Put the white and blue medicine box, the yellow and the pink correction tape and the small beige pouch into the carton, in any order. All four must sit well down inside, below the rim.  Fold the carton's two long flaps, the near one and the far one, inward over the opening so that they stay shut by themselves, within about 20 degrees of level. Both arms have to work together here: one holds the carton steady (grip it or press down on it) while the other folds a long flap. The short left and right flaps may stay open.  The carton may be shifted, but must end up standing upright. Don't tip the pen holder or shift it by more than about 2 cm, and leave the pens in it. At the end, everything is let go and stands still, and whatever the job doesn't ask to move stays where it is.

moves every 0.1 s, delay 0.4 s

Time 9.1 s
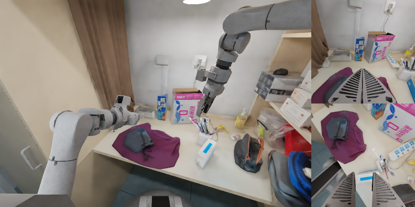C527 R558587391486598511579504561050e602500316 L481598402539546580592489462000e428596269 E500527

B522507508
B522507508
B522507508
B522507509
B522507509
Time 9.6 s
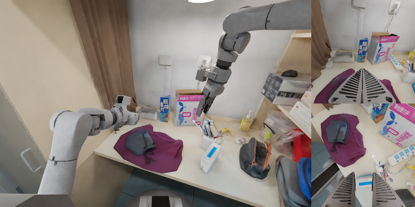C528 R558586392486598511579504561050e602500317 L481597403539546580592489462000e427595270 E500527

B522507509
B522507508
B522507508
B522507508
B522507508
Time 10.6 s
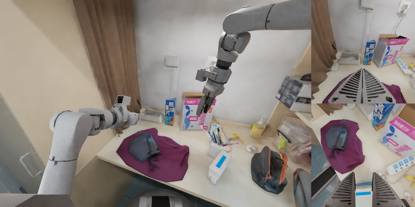C527 R560586394486598511579504561050e604500320 L483597405538546580592489462000e430595272 E500527

B522507508
B522507508
B522507509
B522507509
B521507508
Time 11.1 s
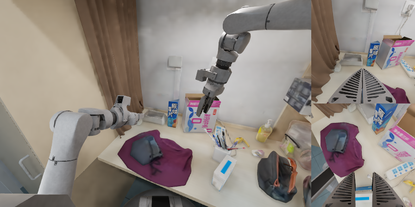C528 R557586391486598511580504559050e600500315 L481597403540546579591489460000e424595271 E500527

B521507508
B522507508
B517505506
B513504504
B508503502
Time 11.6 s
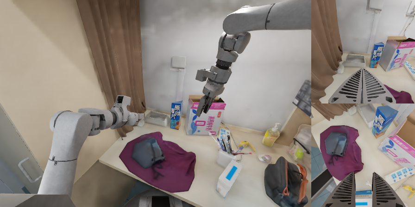C528 R559587390486598511580504560050e603500314 L482598401539546579591489461000e428596269 E500527

B505502501
hold
hold
hold
R507498505500504500500
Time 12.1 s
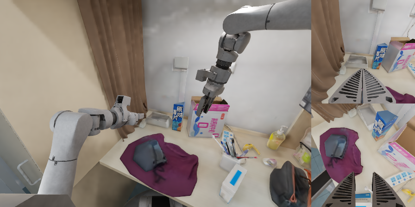C527 R558586390486598511580504560050e601499314 L482597402540546579591489460000e426595270 E500527

R514497509500508500500
R530493521502517499500
R544490530503524498500
R552488540506525499500
R553489546509523501500
R553498548511519502500e505506499
R550502550513515502500e509507496
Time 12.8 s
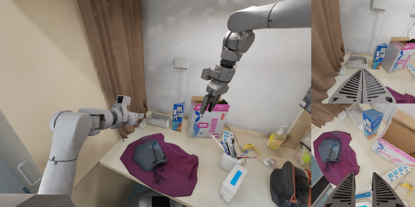C527 R565585393488598513587504548050e601498314 L482597402540546579591489460000e426595270 E500527

R547496555517512501500
R547500554517511502500
R546505547515510502500
R544505544515510500500
R532504532511507499500
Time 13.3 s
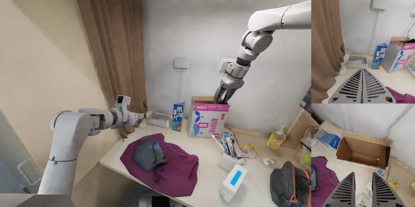C527 R596581419496594535599500511050e602501314 L482597402540546579591489460000e426595270 E500527

R518504520506504500500
R507502510503502501500
R500502504
R499501502
R498501502
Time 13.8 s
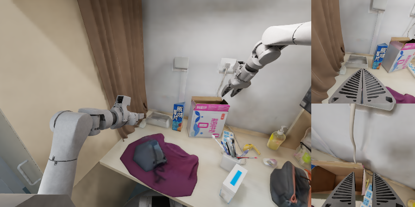C527 R616581439503583556600500495050e607508312 L482597402540546579591489460000e426595270 E500527

R498501502
R498501502
R498500501
hold
hold
hold
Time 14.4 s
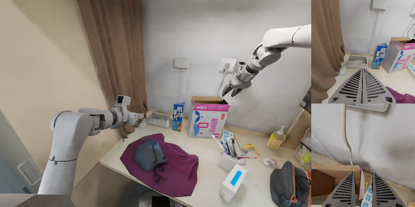C527 R618582441503582558600501494050e607510313 L482597402540546579591489460000e426595270 E500527

hold
R501508501
R501516503
R501532504
R501542505
R500546505
R500545505
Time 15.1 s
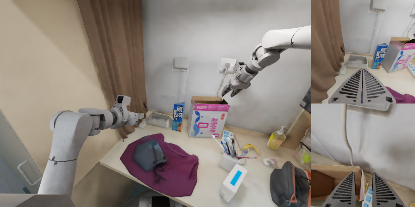C527 R618583442503581558600501494050e606511313 L482597402540546579591489460000e426595270 E500527

R500537503
R500529501
R500516500499499499460
R500506499499499499460
R501502499500500499470
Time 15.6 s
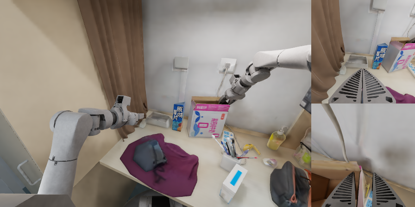C527 R618602445503581558600501493050e604521315 L482597402540546579591489460000e426595270 E500527

R502503498499500499488
R501502497499500500489e499504500
R501503497499500500489
R502504497499500500489
R499498495500501499490
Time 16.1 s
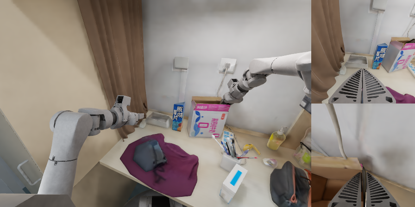C527 R618607446503581558600501494011e602525317 L482597402540546579591489460000e426595270 E500527

R496495492500503500490
R490495483500506501490
R484496477500508501490
R500500500500500500490 B500500500
R500500500500500500490 B500500500
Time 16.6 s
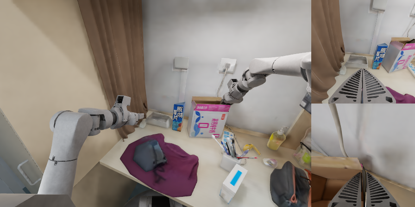C527 R618607445505581558600500493011e603525316 L482597402540546579591489460000e426595270 E500527

R504499500500503497490
R500499504
R503499509
R502499507e491504507
R500499503
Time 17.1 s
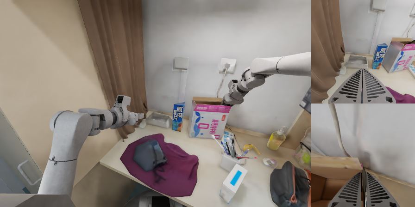C527 R618607443508581557599498488011e606523314 L482596402540546579591489460000e426595270 E500527

R499499502
hold
hold
hold
R496497501501499502490
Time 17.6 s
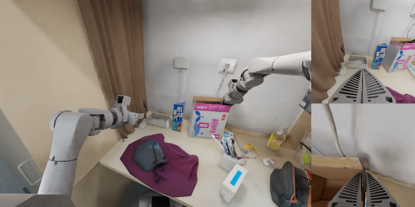C527 R619607444509582557599498487011e604524315 L482596402540546579591489460000e426595270 E500527

R494494501501499503490
R491491502501500504490
R487487504501500505490
R486485505501500505490
R486484505501500505490
R488486505502500504490
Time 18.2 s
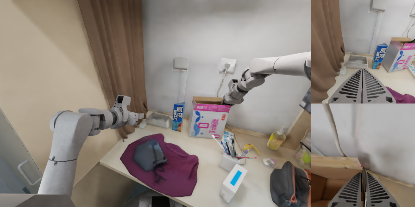C527 R619607444507582557599500488011e604524315 L482596402540546579591489460000e426595270 E500527

R490487505502500504490
R495490505
R497492504
R497493504
R497493504
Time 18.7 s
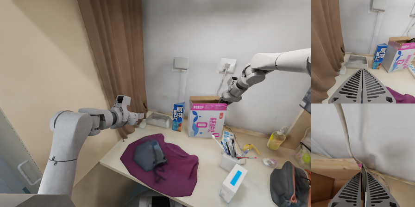C527 R613603444501582557599507488011e604522315 L482596402540546579591489460000e426595270 E500527

R498494504
R498494504
R499496503
R499497502
R499498501
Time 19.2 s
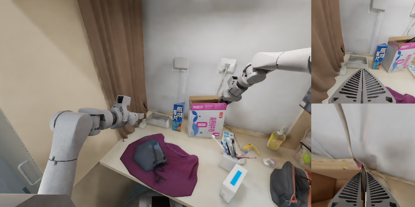C527 R613602445500582558599509488011e604522315 L482596402540546579591489460000e426595270 E500527

hold
hold
hold
R498499501500500504490
R495497501501500508490
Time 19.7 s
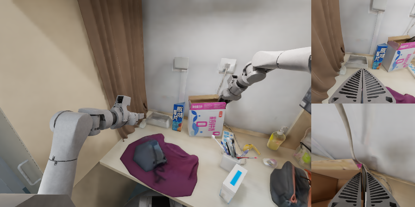C527 R612600445500581559599509488011e604522315 L482596402540546579591489460000e426595270 E500527

R494499500500500510490
R494500498500500511490
R496503498499500505490
R499505498e495505503
R498506498
R497502500
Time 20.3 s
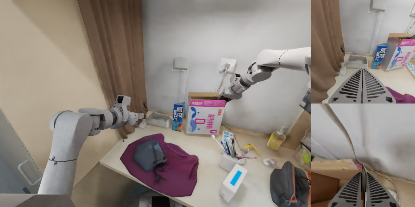C527 R610597446490579560597521488011e602523316 L482596402540546579591489460000e426595270 E500527

R499499501
hold
hold
hold
hold
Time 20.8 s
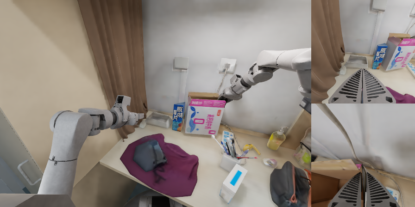C527 R610599446488580559596524488011e600525318 L482596402540546579591489460000e426595270 E500527

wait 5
R499500498
R498500495500501500490
R498498493501503500490e527487482
R497496492501503501490
R496496484501505501490
R496496479501506500490
R492495471501508500490
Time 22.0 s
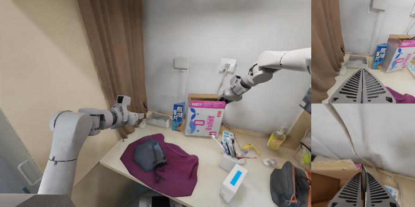C527 R609600444489580559597522487011e605522314 L482596402540546579591489460000e426595270 E500527

R490494466501510500490
R485495462500510500490
R485497460500511499490
R481498461500511498490e514508476
R479498462499511497490
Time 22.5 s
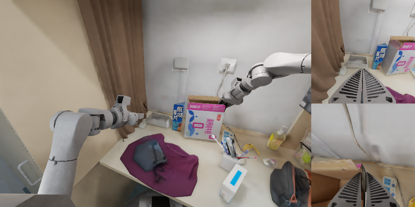C527 R606600432497580560595521477011e619519300 L482596402540546579591489460000e426595270 E500527

R478501465498510497490
R479503467498509497490
R489508478498505496490
R498514488497502495490
R505514493496501494490e494486512
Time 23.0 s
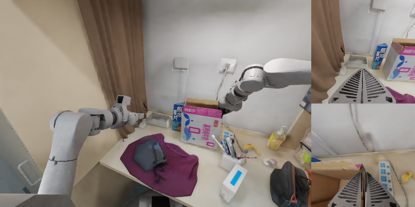C527 R597599413512580558589517459011e627520288 L482596402540546579591489460000e426595270 E500527

R508512494496500493490e493482511
R506499501499500494490
R507502500498500495490
R509506497497500495490
R508507495497500496490e494483508
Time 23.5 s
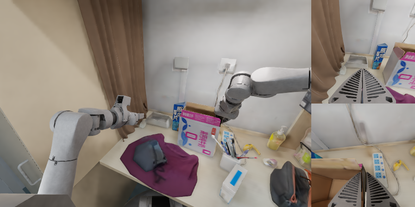C527 R595605403523582552587507452011e626518290 L482596402540546579591489460000e426595270 E500527

R504506495498500497525e496484505
R500500500500500500525
R500500500500500500520
hold
R502502498
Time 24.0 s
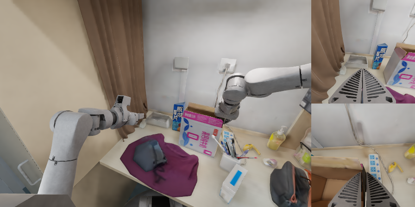C527 R598607402529582550587499451013e624514294 L482596402540546579591489460000e426595270 E500527

R502502498
R501501498
hold
Re501505499
Re501505499
R500503499
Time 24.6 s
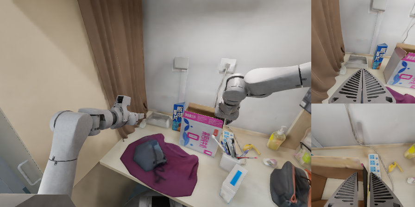C527 R598607402529582550587499451034e623512294 L482596402540546579591489460000e426595270 E500527

hold
hold
R499492499
R499484499501500499500
R497464498503500499500
